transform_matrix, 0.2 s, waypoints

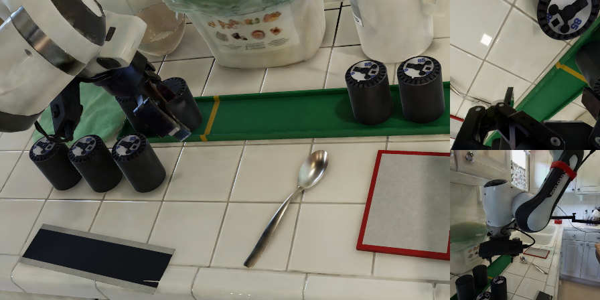R 586 233 101, 18 -26 -95, 85 53 1, 88. Camera 0 -202 708, 60 39 -70, 24 -92 -31
matrix: -0.504 0.846 0.176 0.586 0.805 0.533 -0.259 0.233 -0.313 0.011 -0.950 0.101; gripper: 0.088

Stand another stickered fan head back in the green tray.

matrix: -0.479 0.860 0.174 0.554 0.807 0.510 -0.297 0.295 -0.344 -0.002 -0.939 0.113
